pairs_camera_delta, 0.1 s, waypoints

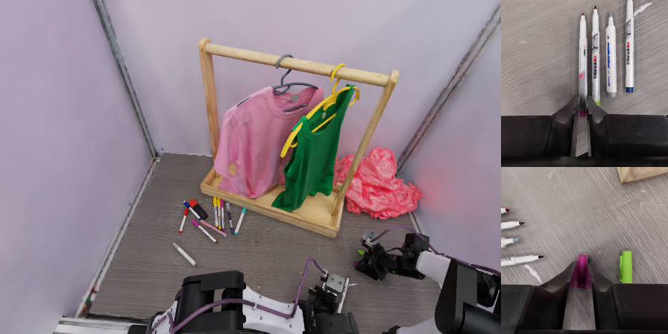R 371 334 853, -62 11 78, 60 -57 56, 13. L 205 421 761, 38 -2 93, 87 34 -35, 9. Camera 864, 1 -69 -73

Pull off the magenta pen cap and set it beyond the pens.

R: position x=-1 y=+1 z=+0 rotation rx=+0.6 ry=-0.2 rz=-0.2 grip=-13 | L: position x=-5 y=+0 z=+4 rotation rx=+1.1 ry=-0.9 rz=+0.2 grip=-9
